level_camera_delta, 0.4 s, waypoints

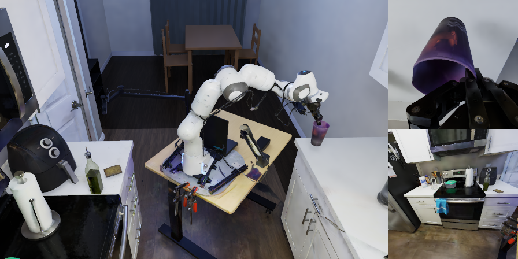R 736 927 1448, 41 91 -5, -4 7 100, 6. Camera 1160, 0 56 83, 100 0 0

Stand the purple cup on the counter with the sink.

R539562511498500498494
